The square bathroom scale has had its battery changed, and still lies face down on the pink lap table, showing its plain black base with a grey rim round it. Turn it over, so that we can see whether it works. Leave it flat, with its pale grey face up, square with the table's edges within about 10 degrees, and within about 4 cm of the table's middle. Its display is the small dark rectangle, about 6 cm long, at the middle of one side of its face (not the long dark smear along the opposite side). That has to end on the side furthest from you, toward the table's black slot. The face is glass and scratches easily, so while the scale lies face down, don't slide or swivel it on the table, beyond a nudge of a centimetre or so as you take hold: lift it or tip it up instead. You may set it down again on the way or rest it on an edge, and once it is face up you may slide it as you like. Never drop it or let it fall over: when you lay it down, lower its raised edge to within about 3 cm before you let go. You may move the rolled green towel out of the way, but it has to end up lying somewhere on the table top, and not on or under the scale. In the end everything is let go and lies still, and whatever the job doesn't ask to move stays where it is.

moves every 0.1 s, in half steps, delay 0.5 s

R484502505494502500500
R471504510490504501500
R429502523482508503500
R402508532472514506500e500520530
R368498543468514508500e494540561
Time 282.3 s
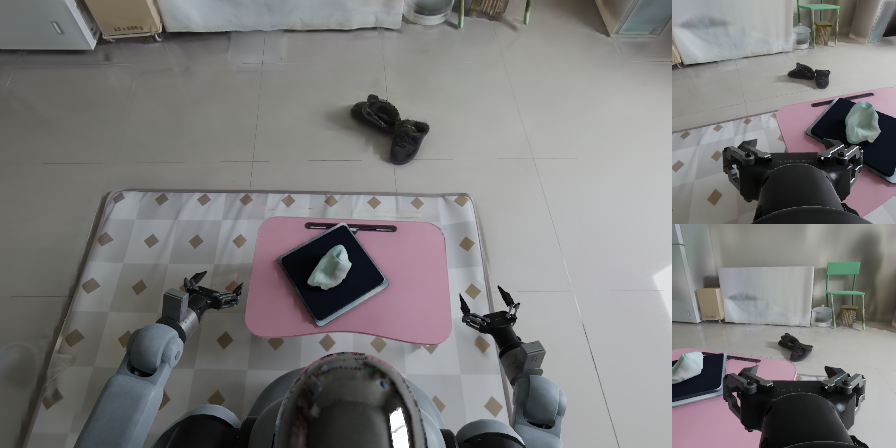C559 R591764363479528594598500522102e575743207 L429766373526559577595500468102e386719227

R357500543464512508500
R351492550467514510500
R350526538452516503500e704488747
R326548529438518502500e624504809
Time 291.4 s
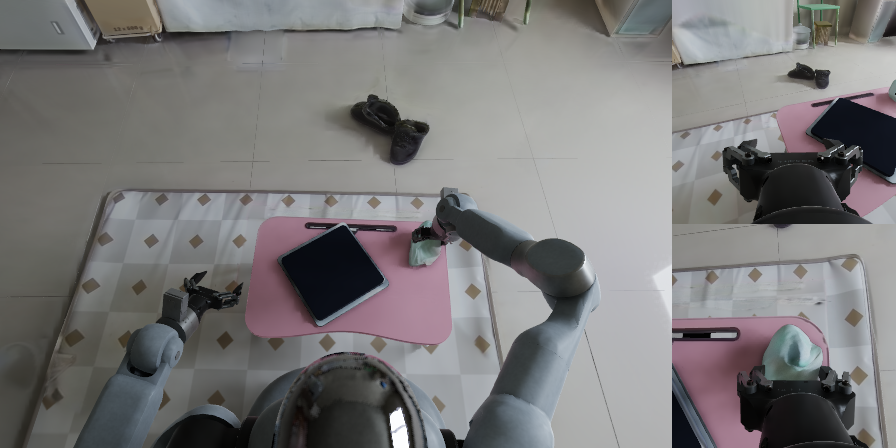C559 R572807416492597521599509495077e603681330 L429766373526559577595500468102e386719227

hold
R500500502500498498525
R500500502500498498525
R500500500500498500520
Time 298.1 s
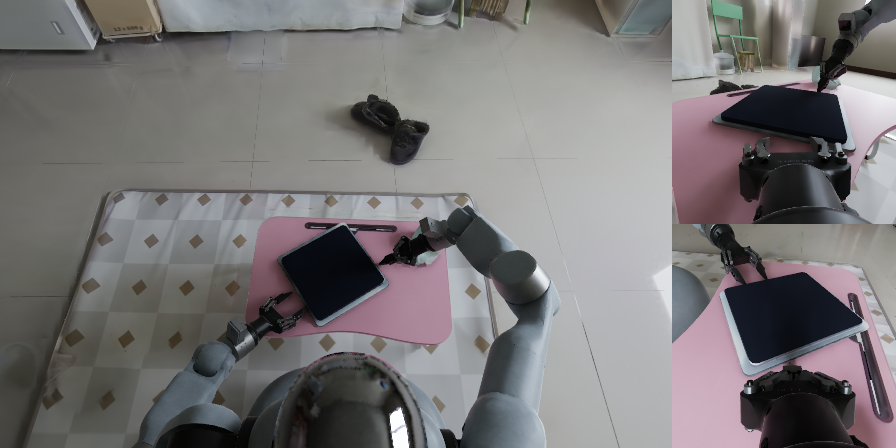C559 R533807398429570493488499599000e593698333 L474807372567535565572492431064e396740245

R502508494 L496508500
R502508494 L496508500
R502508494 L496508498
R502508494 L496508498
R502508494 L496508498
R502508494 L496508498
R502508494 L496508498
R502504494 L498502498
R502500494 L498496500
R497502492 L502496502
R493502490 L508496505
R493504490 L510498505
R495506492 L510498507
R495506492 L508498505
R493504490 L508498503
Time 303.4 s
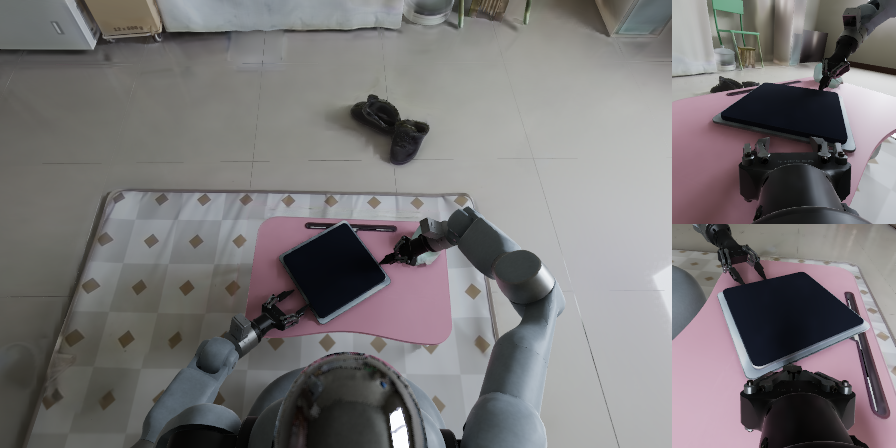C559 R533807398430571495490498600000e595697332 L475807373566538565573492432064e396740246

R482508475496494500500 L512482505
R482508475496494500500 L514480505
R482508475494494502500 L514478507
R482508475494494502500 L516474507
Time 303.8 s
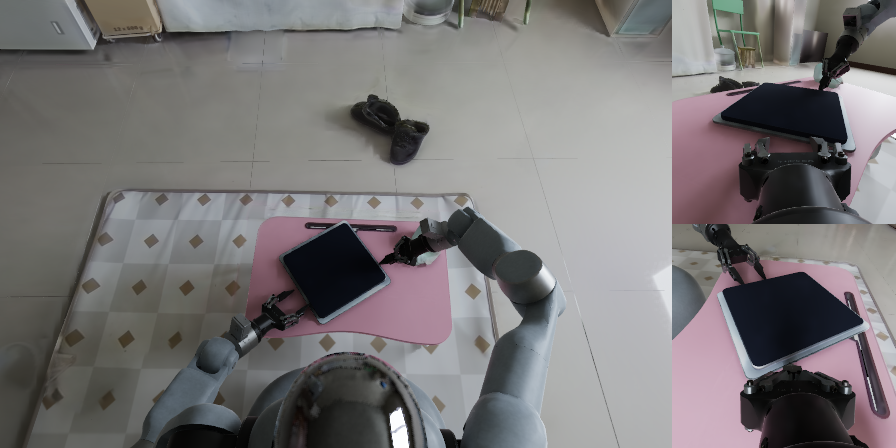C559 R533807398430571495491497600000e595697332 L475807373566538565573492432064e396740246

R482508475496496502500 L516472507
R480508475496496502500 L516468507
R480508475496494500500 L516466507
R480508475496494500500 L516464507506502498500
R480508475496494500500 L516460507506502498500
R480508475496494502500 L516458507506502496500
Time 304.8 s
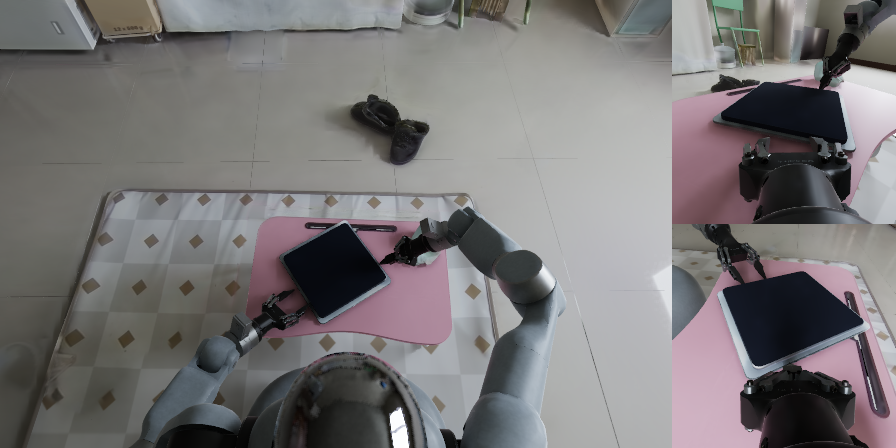C559 R534807398430572495491497600000e595696332 L476806373565540565573493432064e396740246

R480508475496496502500 L517464509493500484500
R480510477494496500500 L517464511493504484500
R480508475494494500500 L517464511495506484500
R480508475496494502500 L517468513497512488500
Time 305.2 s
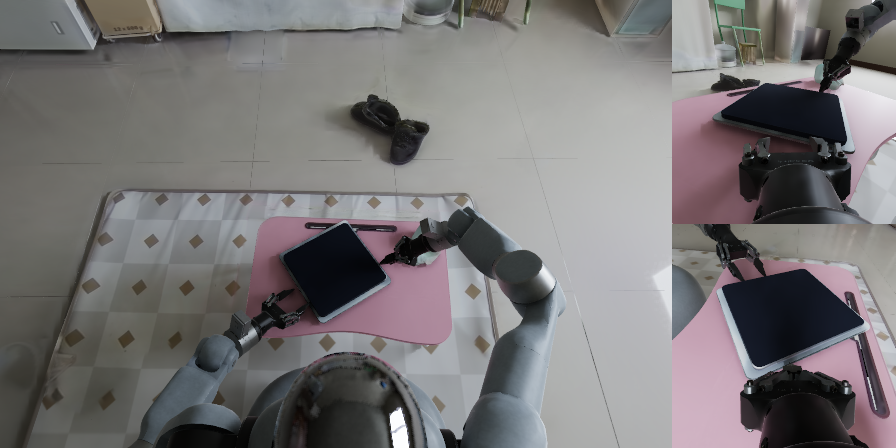C559 R534807398430572495490497600000e595696332 L476804373566540564573488433064e395739245

R480508475496494502500 L517470515499516492500
R480508475496494502500 L517470515502518494500
R480508475496494502500 L517470515504518494500
R480508475496494502500 L517470515504518494500
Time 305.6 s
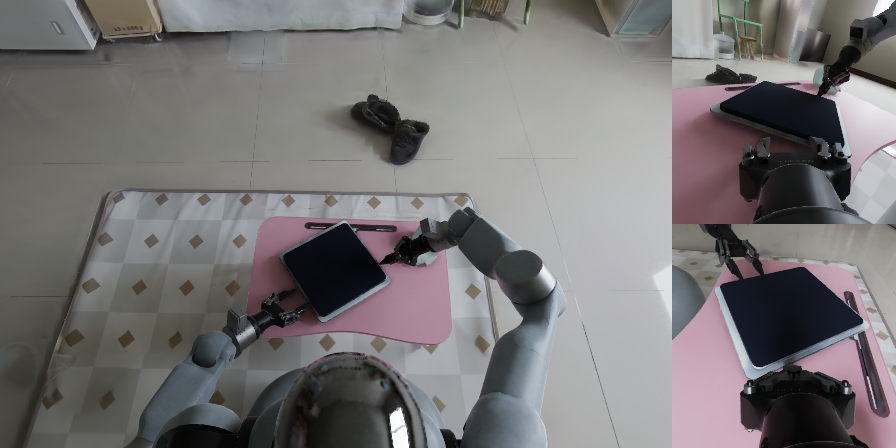C559 R534807398430572495491498600000e595696332 L477803373569540560571476434064e395739248

R480508475496494502500 L517472515502516494500
R478508475496494502500 L515472513504514494500
R478508475496494502500 L515472513504512494500
R478508475496494502500 L513474513504506494500
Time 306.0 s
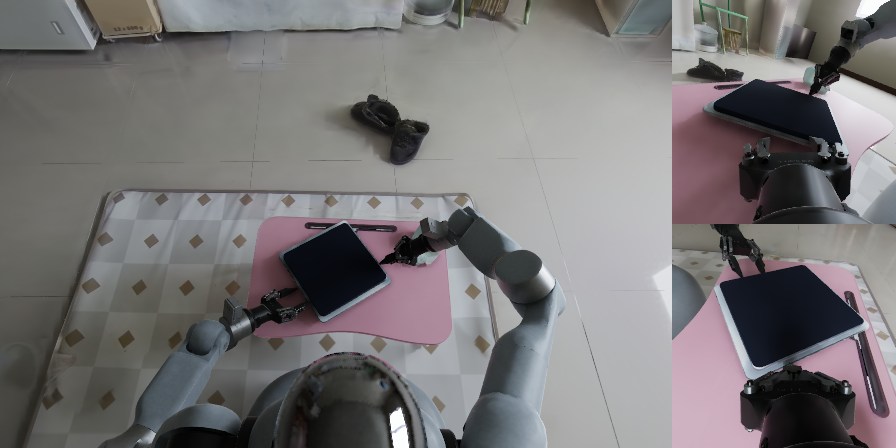C559 R534807398430572495491498600000e595696332 L478803373577540550562473427064e393739254

R478508475496494502500 L515474511506504496500
R478510475496496502500 L515474509506502496500
R478510475496496502500 L515472509506502496500
R478508475496494502500 L515472509506502496500
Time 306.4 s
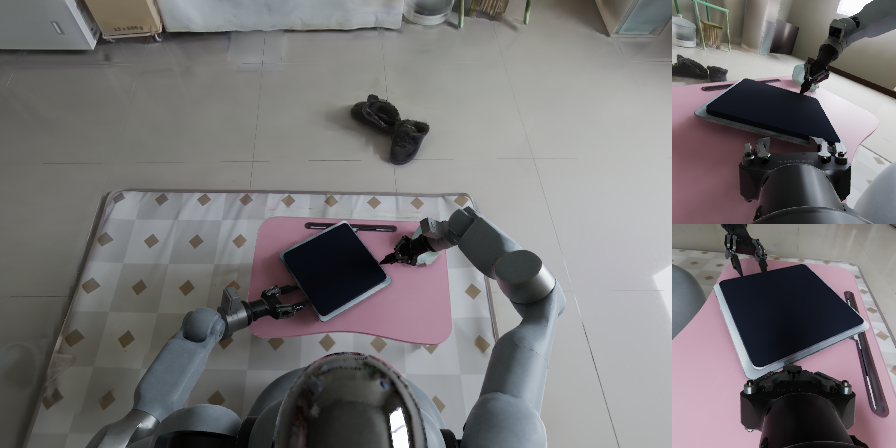C559 R534807398430572495491497600000e595697332 L478803374582540542554471421064e392739259

R478508475496494502500 L515472509506502496500
R478508475494494502500 L515472509506502496500
R478508475494494502500 L515472509506502496500
R478508475496494500500 L514472507506500496500
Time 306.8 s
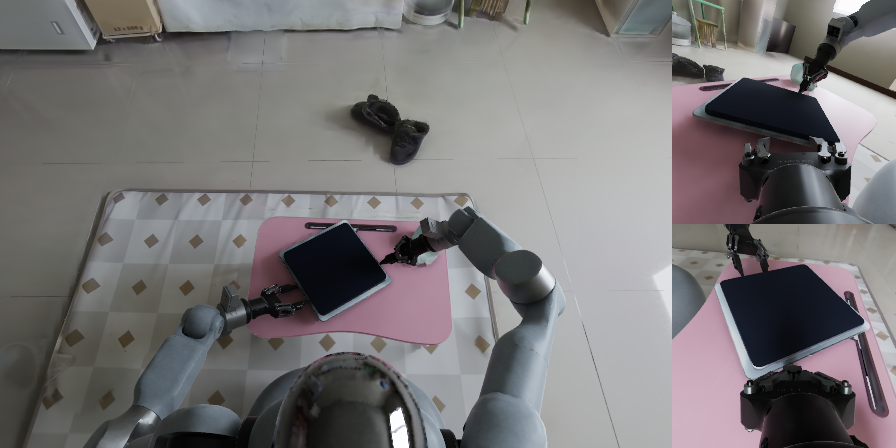C559 R534807398430572495491497600000e595697332 L478803374582540541554471421064e392739261

R478508475496494500500 L514472507506500494500
R478508473496496502500 L514472507506502494500
R478508473496496502500 L514472507506502494500
R478508473496494502500 L514474507504502496500
R480508475496494502500 L514474507504502496500
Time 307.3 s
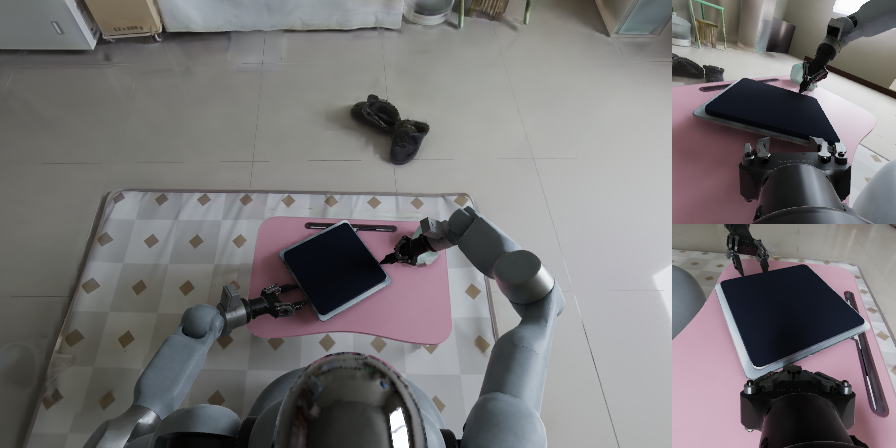C559 R534807398430572495490498600000e595697332 L478803374582541541554471421064e392739261

R480508475496494502500 L514472507506502496500
R480508475496494502500 L514472507506502494500
R480508475494494502500 L514472507506500494500
R487508483494494502500 L512480507506500496500
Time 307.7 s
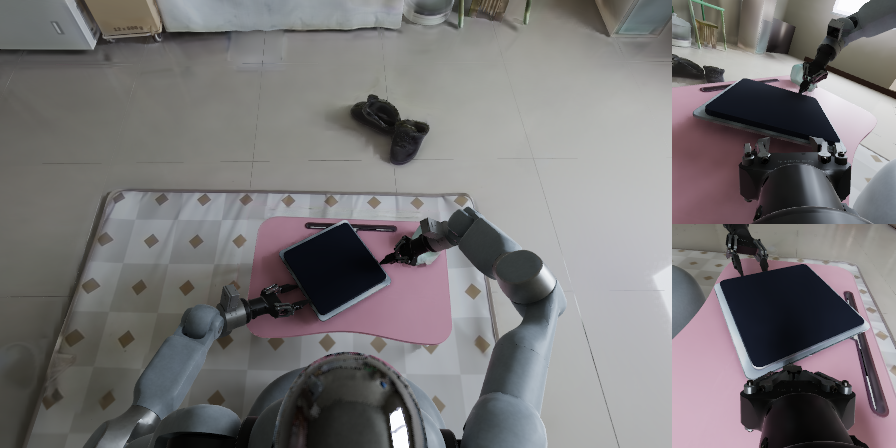C559 R534807398430572496491497600000e595696332 L478803374582540541554471421064e392739261

R493506490496494500500 L508488505504500496500
R496506494 L506486506495496490500
R498506498 L507482508489492485500
R498506496 L509470511478482477500
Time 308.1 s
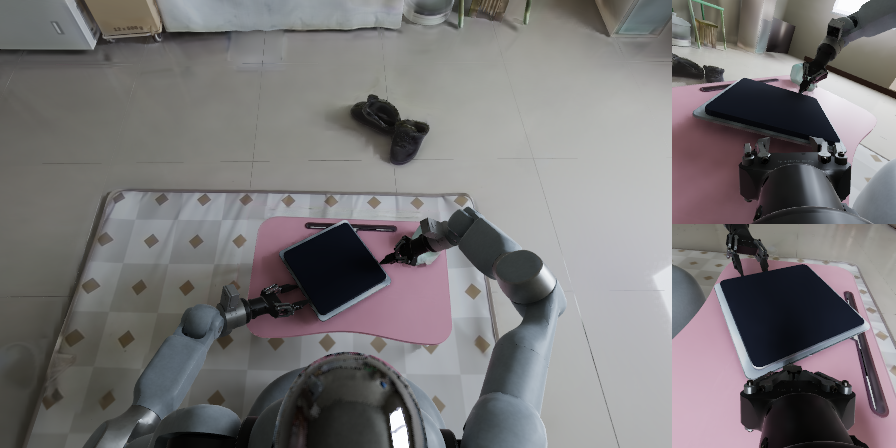C559 R534807398430571495491498600000e595697332 L478803374582540541554471421064e392739261

R498506496 L511464515468472472500
R498506496 L515460519470462472500
R498506496 L518458523474458472500
R498506494 L521456519476458469500
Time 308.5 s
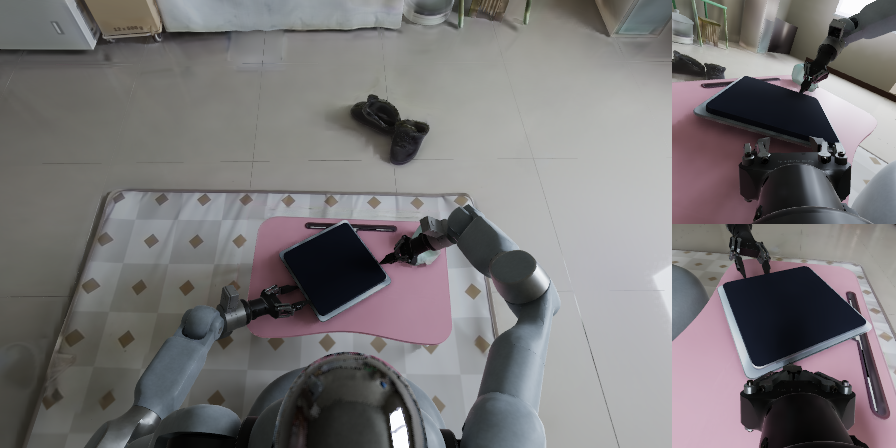C559 R534807398430571492488499599000e593698333 L478803374582539542555465424064e394740259

R498506494 L524454523478458467500
R498506494 L524454523482458463500
R497506492 L524454523481458461500e563524456
R497506492e506510494 L519460519483460461500e560518460
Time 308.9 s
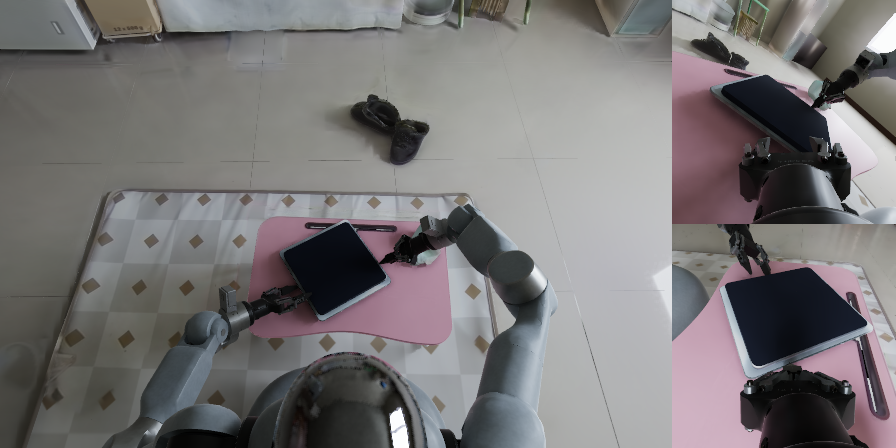C559 R534807399430571492488499599000e592699333 L479801377576537554563439452064e400744252

R497506492e506510494 L519462519485462461500
R495504492 L513468515485460457500
R495506490 L507468516487460457500
R495506490 L503474510492472466500e527502482
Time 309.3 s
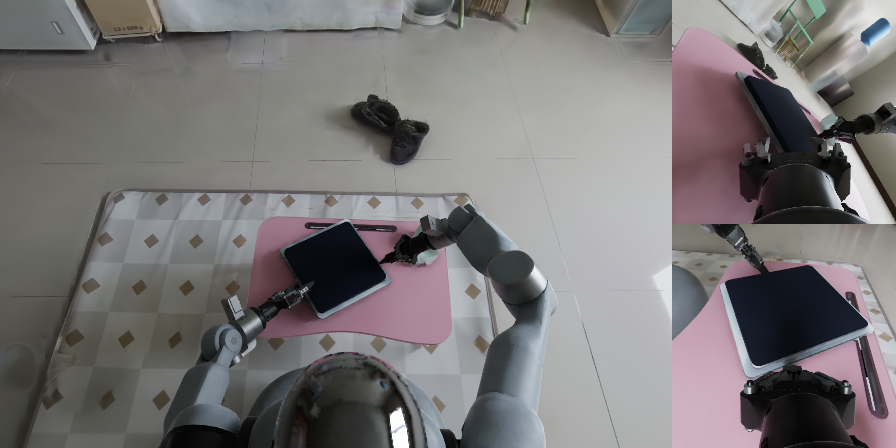C559 R534807399430571493488499599000e593699333 L480798381563533570558419486065e415751241

R495506490 L503476508496482476500e492496495
R495506490 L506482504501494490500
R495506490 L508482501
R495504492 L508482501
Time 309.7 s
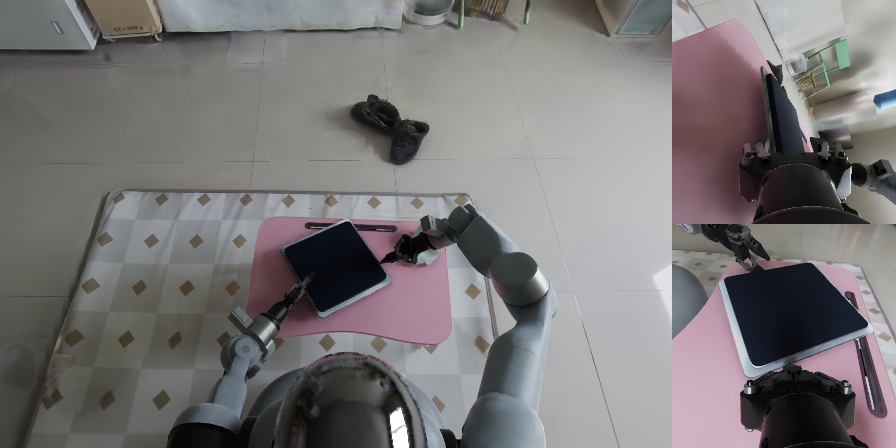C559 R534807399430571493489499599000e593700332 L481796384548528583534407512065e427754234

R495504492 L506482502
R495506490 L506482504
R495506490 L506482504
R495504492 L506484504
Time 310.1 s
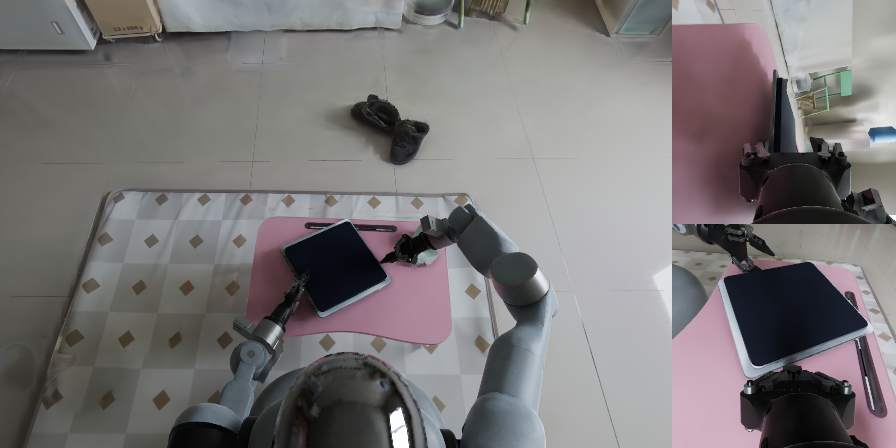C559 R534807399430571493489499599000e593700332 L481795384544526586524404516065e430754232

R495504492 L504488502
R495506490 L502494502
R495506490 L502496502
R495504492
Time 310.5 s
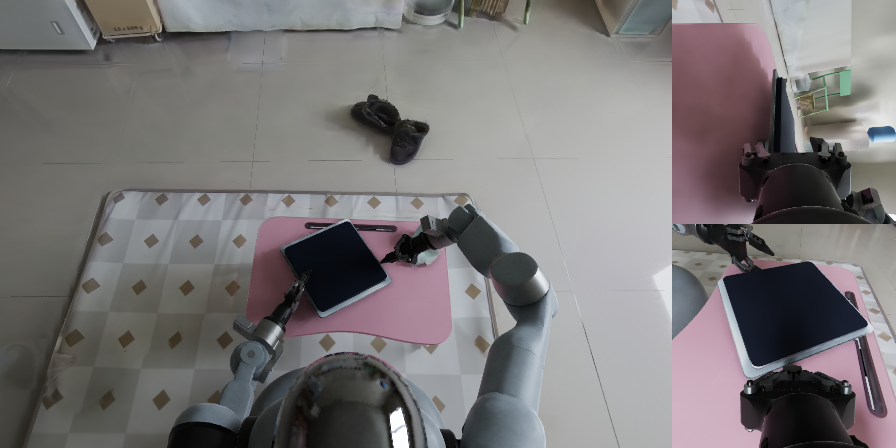C559 R534807399430571493489499599000e593700332 L481794384544525586524404516065e430754232

R495504492
R495506490
R495506490
R495504492 Le472494508
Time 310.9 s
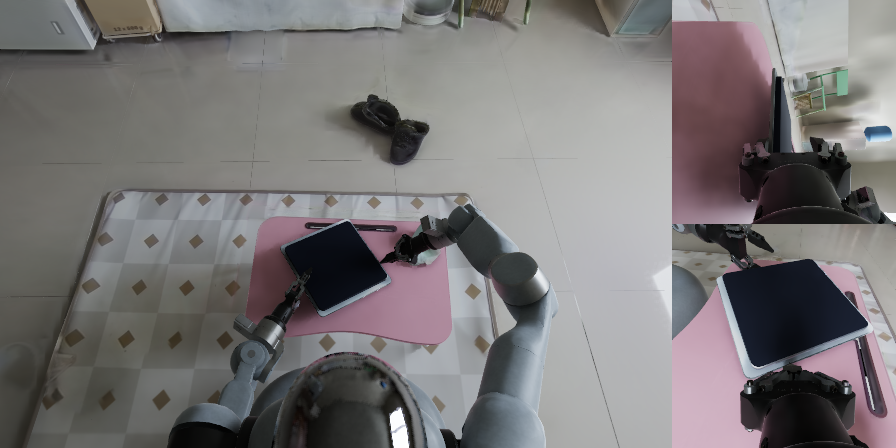C559 R534807399430571493489499599000e593700332 L482793385545524586523404515065e428754233

R495504492 Le445488518
R495506492 Le433484522
R495506490 Le432480526
R495504492 Le426476533
R495504492 Le420472539
R495506492 L498504498e419468543
R495506492 L496506496e419466547
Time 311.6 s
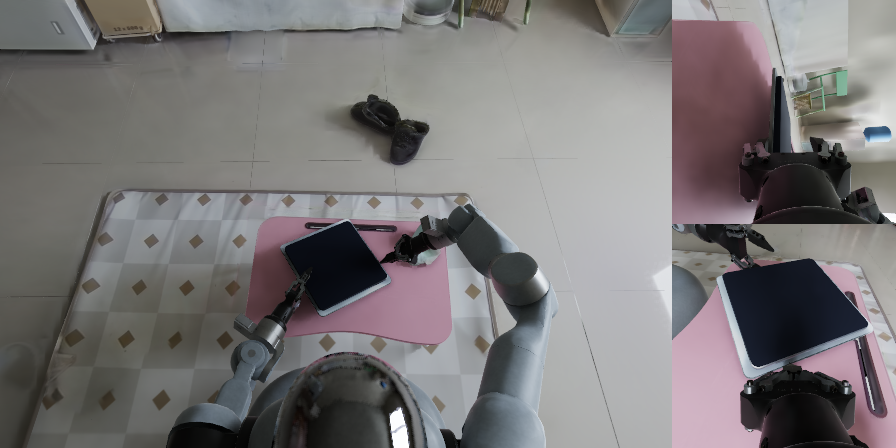C559 R534807399430571493489499599000e593700332 L482793385545524586523404515065e422752235

R495504492 L494508496e421462551
R495504492 L494508496e424460557
R495506492 L492508497e426458561
R495506490 L492508497e430456563
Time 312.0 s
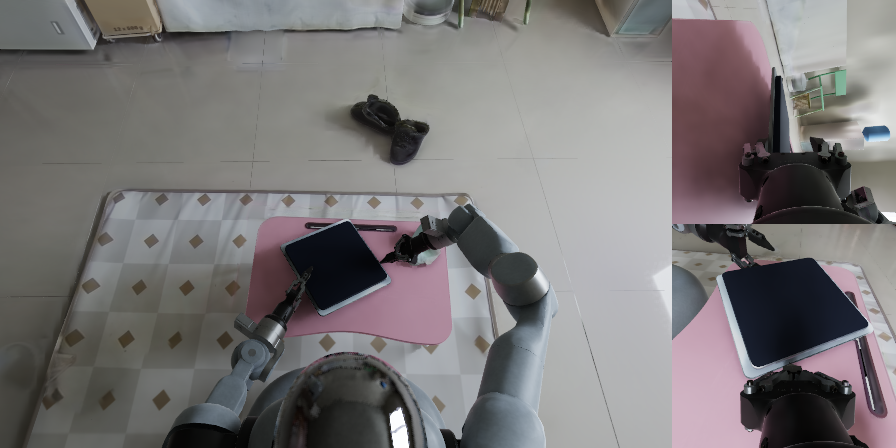C559 R534807399430571493489499599000e593700332 L483792385545523586523404514065e411749241

R495504492 L490508497e436454566
R495504492 L490508499e438454570
R495506492 L488508499e445452572
R495506492 L486508499e449450573
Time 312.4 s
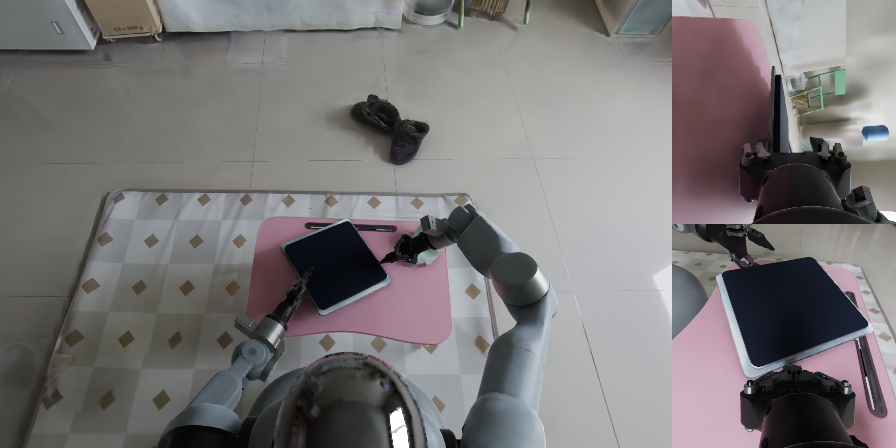C559 R534807399430571493489499599000e593700332 L483792385545523586522404514065e400744249

R495504492 L484508499e453448575
R495504492 L484508499e457448579
R495506492 L484508499e468456562
R495506492 L484508499
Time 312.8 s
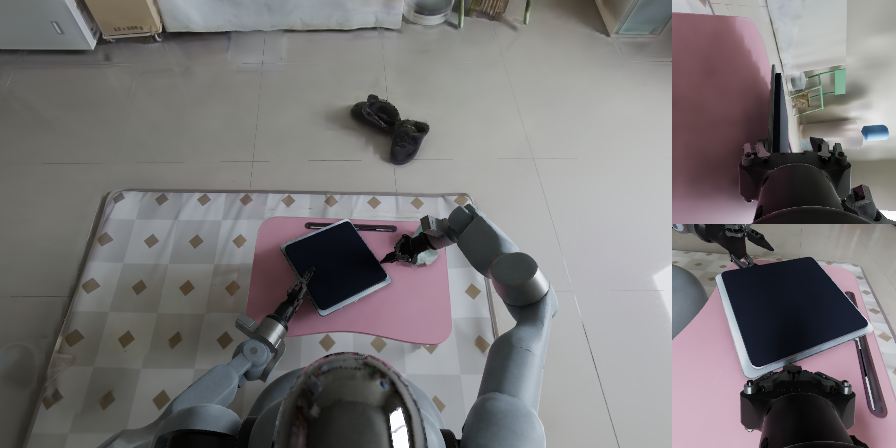C559 R534807399430571493489499599000e593700332 L484792385546523586522403514065e392738259

R495504492 L482506501
R495504492 L482504503
R499506492 L486504503
R500506494 L492502501
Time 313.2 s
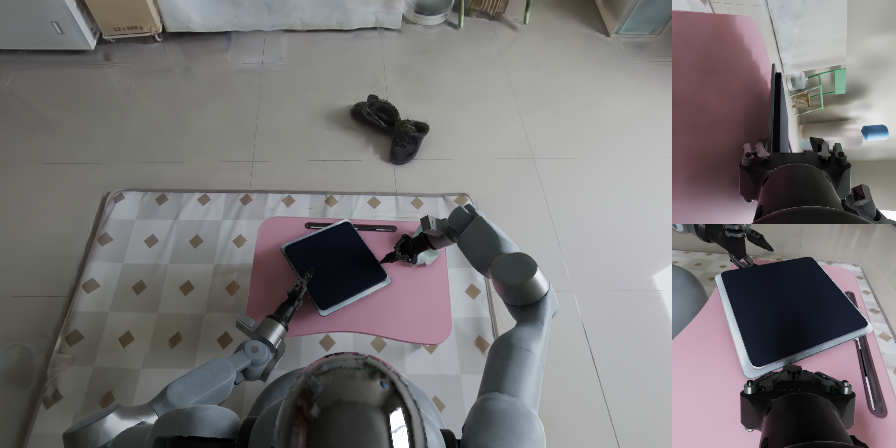C559 R534807399430571493489499599000e593700332 L484792385546523586522404514065e386732269

R502504494 L494502500
R502504494 L496502500
R502504494
R502504496
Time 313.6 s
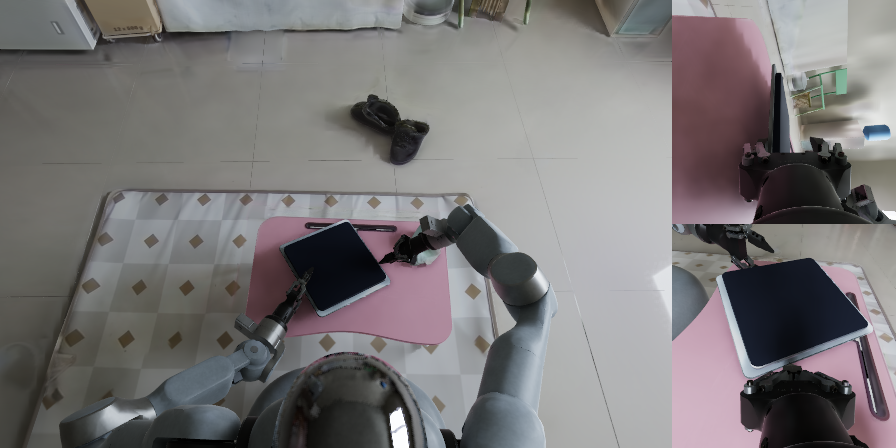C559 R533807399430571493488499599000e593700332 L483793385545524586523404514065e384730272

R502504496
R502504496
R502504496
R502504496
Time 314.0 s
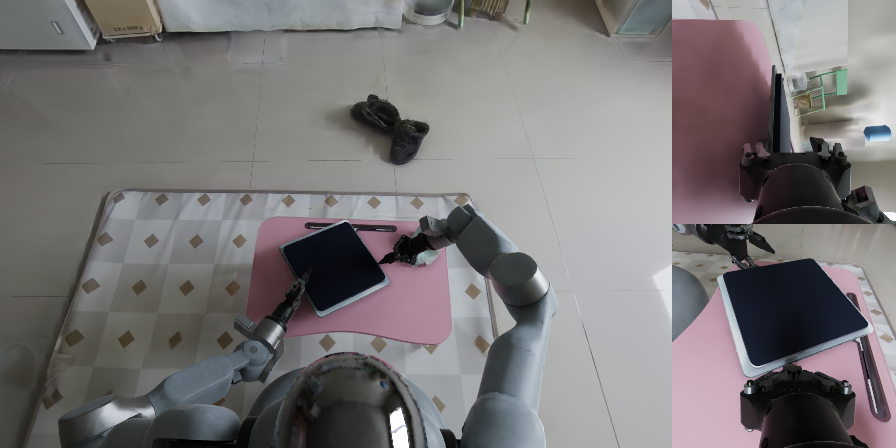C559 R533807398430571492488499599000e593700332 L482793385545524586523404515065e384729272

R502504496
R502504496 L500500502500500500460
R502504496 L500500502502500502460
R504504496 L500498502502500502460
R504504496 L504498500500500500464
R502504496 L504498498500500500475
R502504496 L504502498500500500485
R502504496 L506490500496500504485
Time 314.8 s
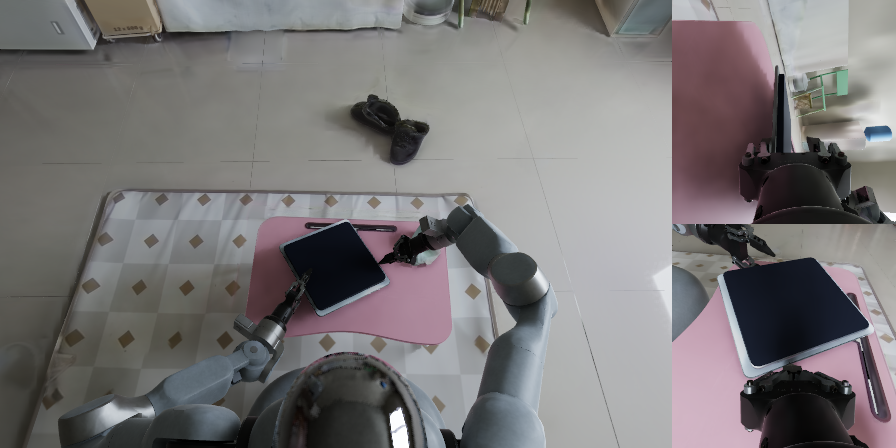C559 R533807398430571492488499599000e593700332 L481793385544524586524404515036e384729272

R502504496 L508480501493500510485
R502504496 L521450509485502523490
R502504496 L531428514480502533490
R510498499 L549408519478502537483
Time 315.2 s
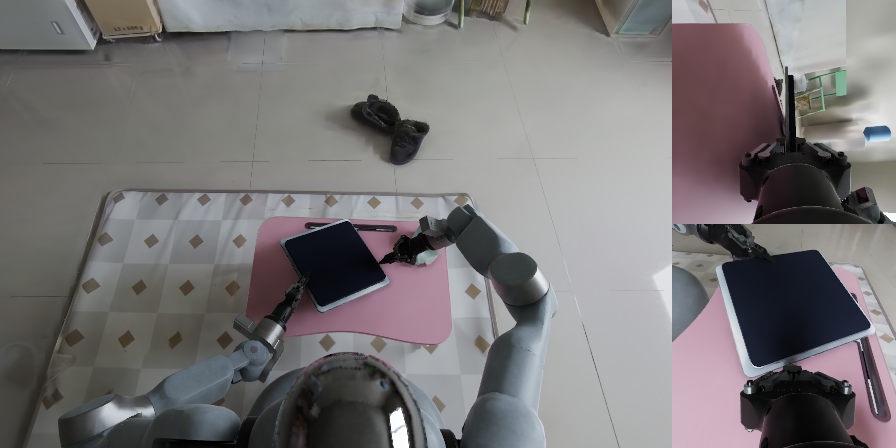C559 R533807398430571492488499599000e593700332 L482793385544523587524404514016e384728273

R516490505 L558408522479502539483e538512594
R529464516 L566412528479502539483e572528620
R538438530 L568416534477500542490
R538408536 L575424539477500544490e626498674
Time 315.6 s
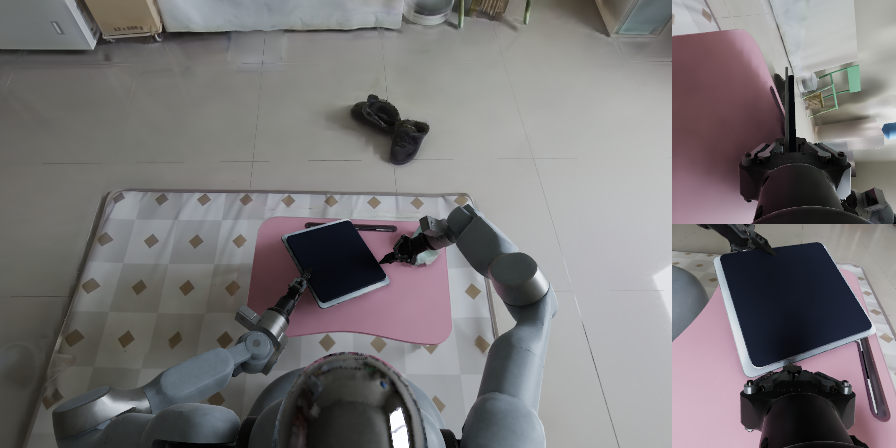C559 R533807398430571493488499599000e593700332 L484785387539539583540411523017e384726280

R528396530e545448489 L577432545477502544490
R527394518506502500500e561438476 L575446551479500543490
R527394512508506501500 L578456553479500543490
R547418485516510495500 L564450562481504547490
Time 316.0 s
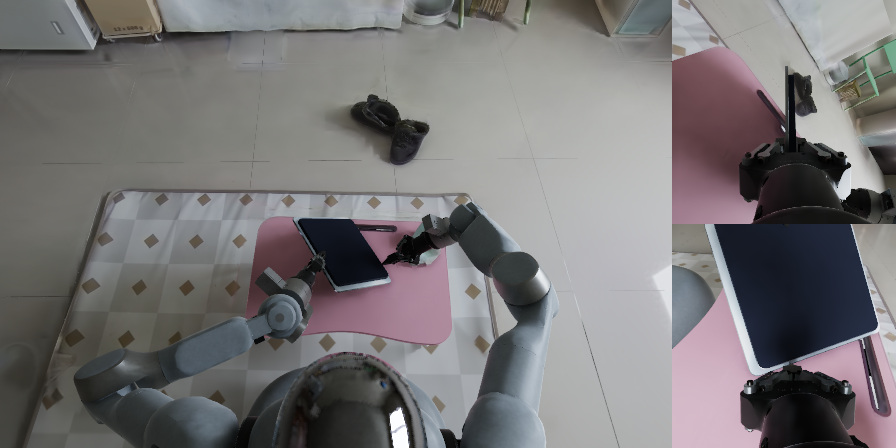C559 R538803399431571490487501599000e596697332 L495769392523563574563432537017e395725303

R562440462521512491500 L549440571485508549490e645292579
R568454437521514489500 L520448567494522534490
R562456438521514489500 L502454564503536520490
R554458440521512491500e582470378 L487476545501542512490e466454494
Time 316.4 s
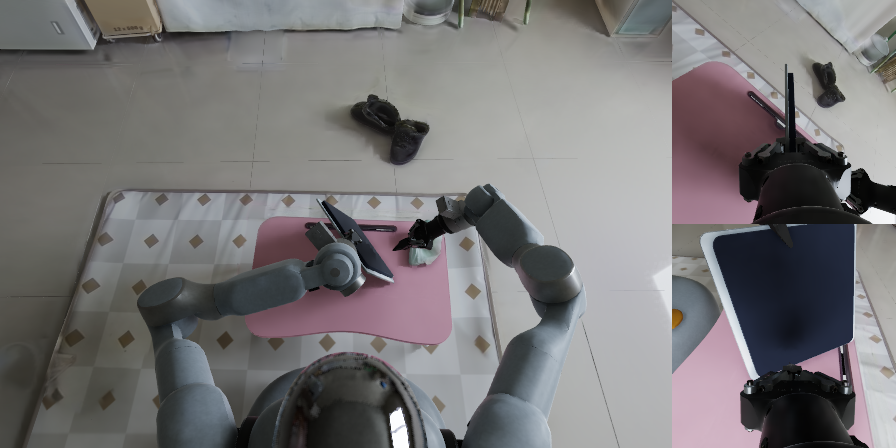C559 R544785401431572493489500599000e607686326 L513759398505580560580461546016e421709335

R553462446520512493500e568488379 L488490527499544508490e455458491
R534468466514510497500 L488486525503546508490
R519474483510506497500 L485486523504544506490
R508484495506504500500 L487488519504544506490
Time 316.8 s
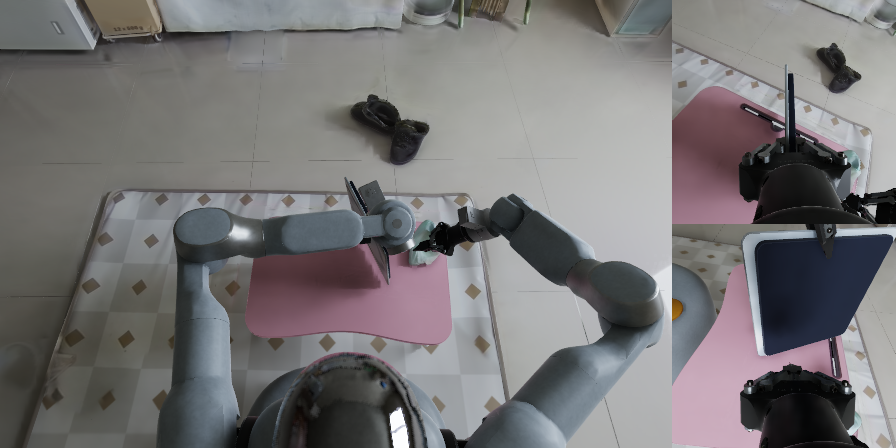C559 R558777392439579511499485599000e625673309 L521750407494584554594487530016e438678349

R504490502 L487486517504546506490
R502494506 L487486517504546506490
R502494506 L485486517504544504490
R502494506 L485486515506544504490
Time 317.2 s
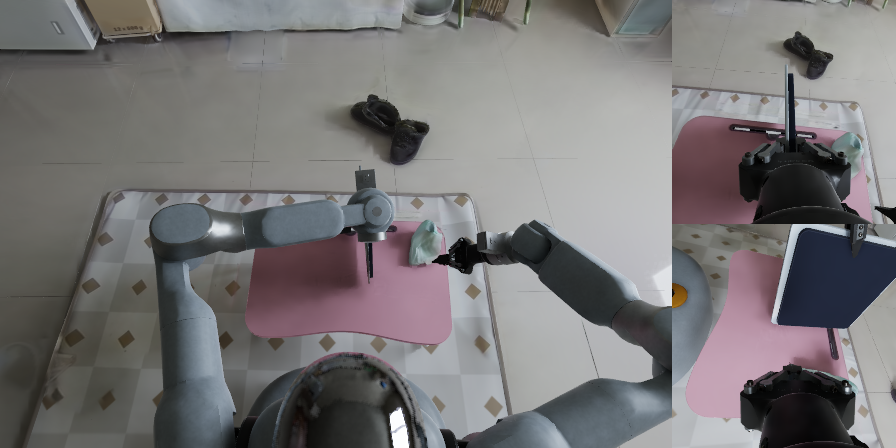C559 R566773383444580522504475597000e636670292 L520751410508585552600493495016e429672347

R502494506 L485486511506544504490
R502494506 L485486509506544504490e471452480
R502496504 L485488509506546504490e479444481
L477484514508544505490
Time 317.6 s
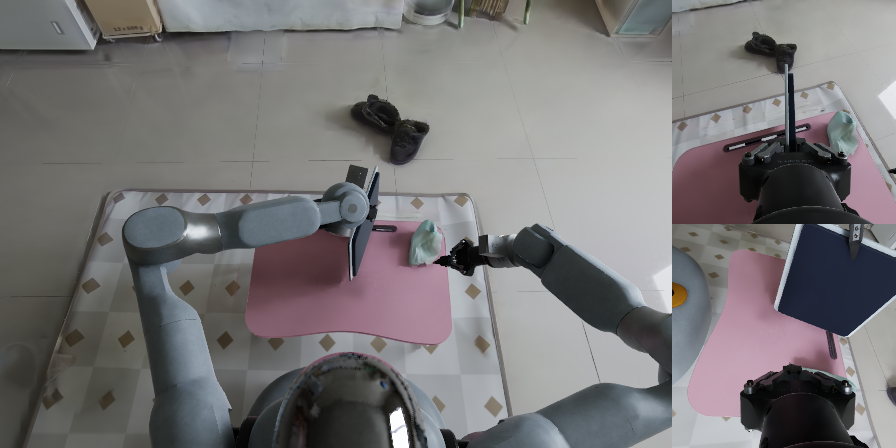C559 R567773383444580523504475597000e636670290 L519751411523585547592497460016e420669344

L473486518508542503490
L481486511508544501490
L483486509510544499490e499446486
L481484509510544499490e505440488
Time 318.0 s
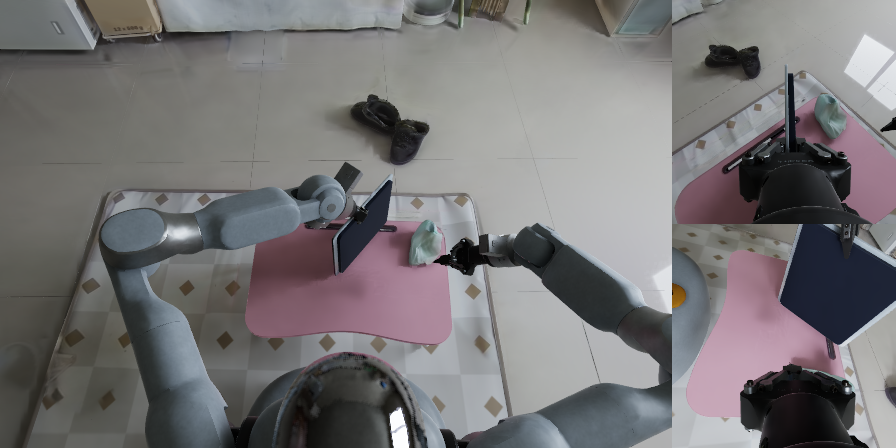C559 R567772383444579524505474597000e637670290 L519751409537585537570501429016e413664341

L477484510512544501490
L476492508514544501490
L480498501514544499490
L479516479524536498490
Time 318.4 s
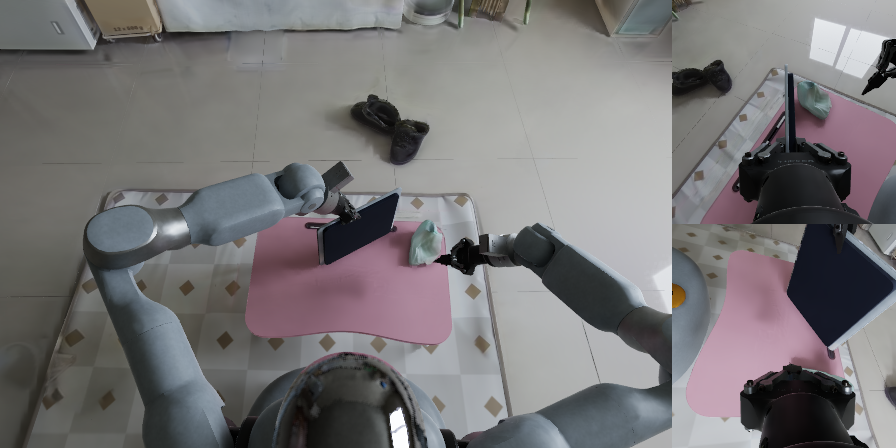C559 R567772383444579524505474597000e637670290 L516751408546585526542505409016e411657338

L478528463534530496490
L487532431540516495490
L500532408546504495490
L503542396546502495490
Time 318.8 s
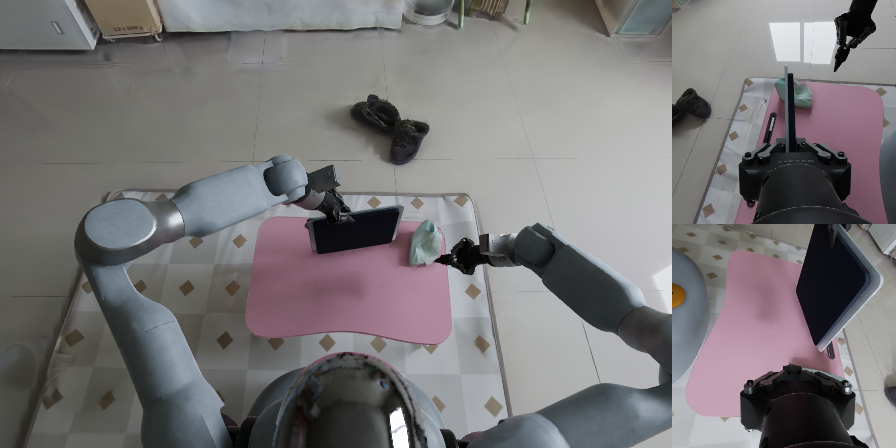C559 R567772383444579524505474597000e637670290 L512752405552585514507512401016e410652336

L507548395546504493490
L504556406546504493490
L502562412546502495490
L503568424546500495490
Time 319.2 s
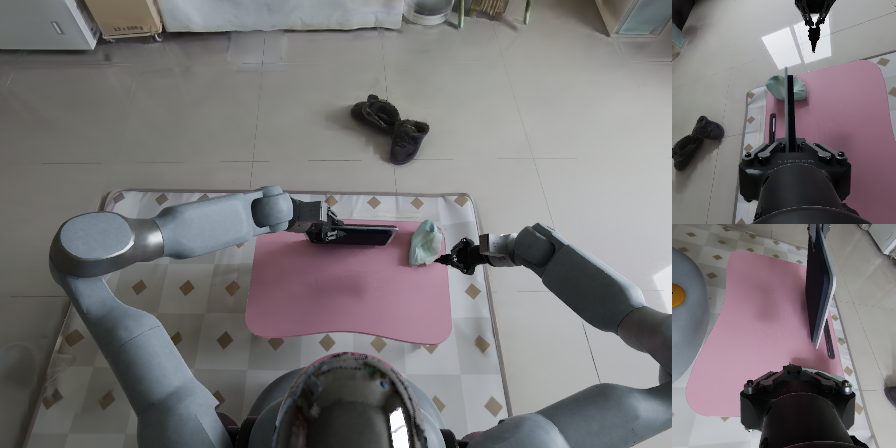C559 R567772383444579524505474597000e637670290 L508759396554577534496542409016e401655331

L503572430546502495490
L502580440548502495490
L499584450548500495490
L500588462540500495490
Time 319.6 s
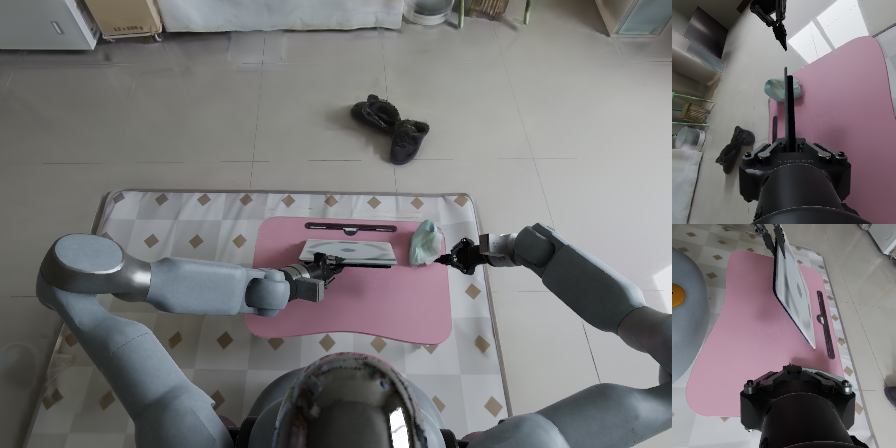C559 R567772383444579524505474597000e637670290 L507769379556559558496572430016e396669329

L498590472532500496490e549624483
L497572484516500499490e533580486
L493558492
L494528500500498502484
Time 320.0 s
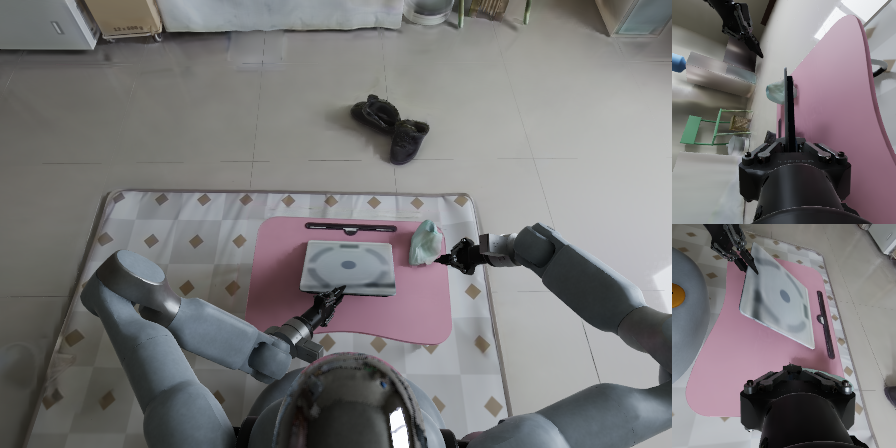C559 R567772383444579524505474597000e637670290 L507784367558535574498591459016e402694332

L494512502500498502483
L494504504500498500483
L494504504
L494504504
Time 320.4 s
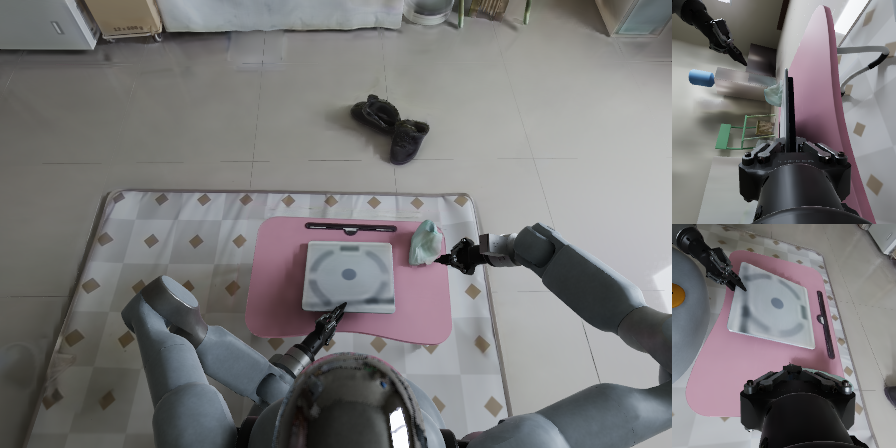C559 R567772383444579524505474597000e637670290 L508796362559523577499596472018e409712330

L494504504
L494504504
L496502504
L496502504
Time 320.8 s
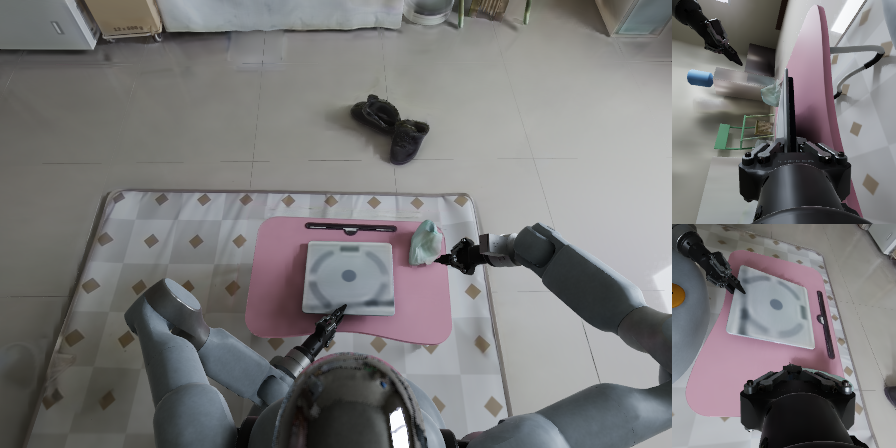C559 R567772383444579524505474597000e637670290 L508798362559523577499596472018e410714330

hold
hold
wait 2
L500500502494500500528
L500500504486500501528
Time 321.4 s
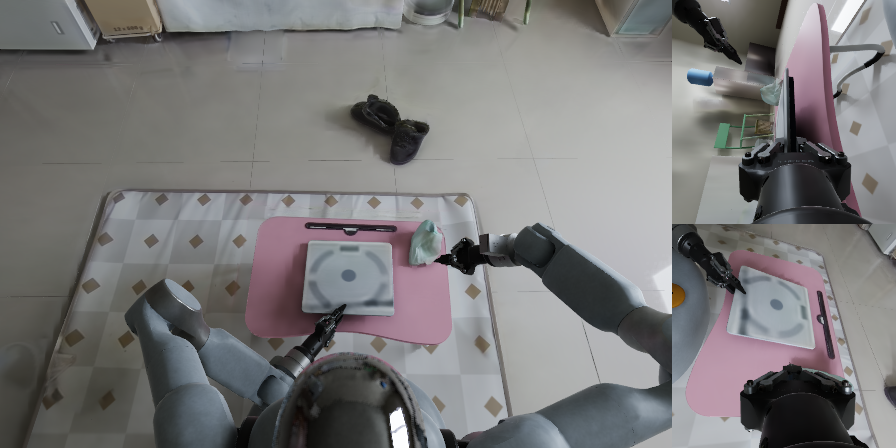C559 R567772383444579524505474597000e637670290 L507798363559523578499596472018e410714329

L504494506478502499523
L510490503472502500507
L510492493472502500500
L509494483474502498500
L508496469484504497500
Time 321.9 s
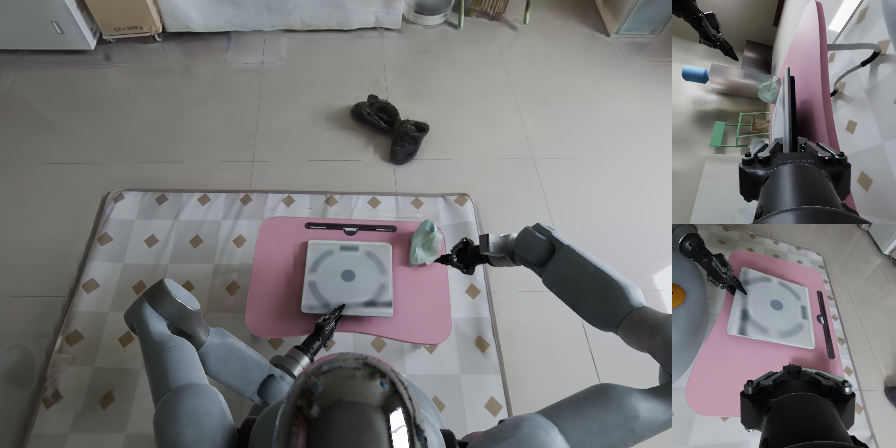C559 R567772383444579524505474597000e637670290 L506800364557528577498594467039e409711330

L508492461492504499500e502488506
L507490457494502498500e504490506
L509484459494504498500
L501474458486504501500
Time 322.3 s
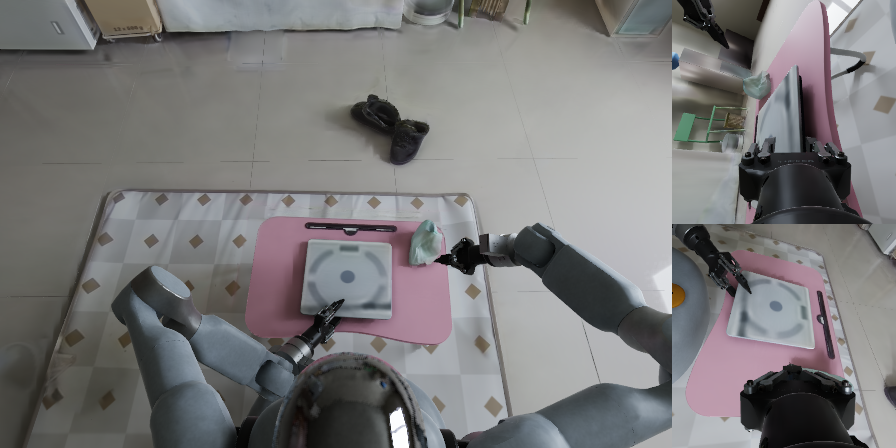C559 R567772383444579524505474597000e637670290 L506802363557545569497585447046e407704332

L496456464480502501500
L476434477486502501500
L457424485
L439422488
